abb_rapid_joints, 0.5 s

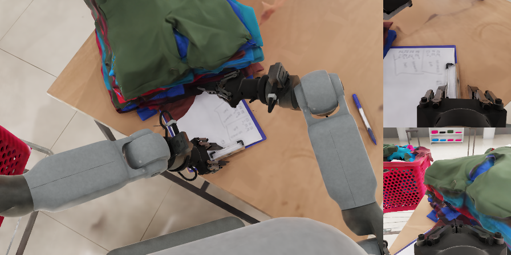R joints 124 -59 -146 91 6 -22 -65, 540 -174 120, 48 74 -47, 84 -54 -1, 0. L joints -5 -72 78 -86 -60 24 7, 379 -195 15, 5 -69 -72, -99 -11 3, 43. Camera 101 -29 1039, 35 -10 -93, -27 -96 0
T_ROB_R: MoveAbsJ [124.1,-58.6,-146.0,90.6,5.7,-22.0,-65.1], vmax, fine, tool0;
T_ROB_R: g_MoveTo 0.0;
T_ROB_L: MoveAbsJ [-4.7,-72.0,77.6,-86.1,-59.6,23.7,6.5], vmax, fine, tool0;
T_ROB_L: g_MoveTo 43.4;

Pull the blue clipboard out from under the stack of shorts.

T_ROB_R: MoveAbsJ [124.1,-58.6,-145.9,90.6,5.7,-22.0,-65.0], vmax, fine, tool0;
T_ROB_L: MoveAbsJ [-3.3,-72.5,80.0,-89.5,-61.0,23.4,7.2], vmax, fine, tool0;
T_ROB_L: g_MoveTo 40.0;
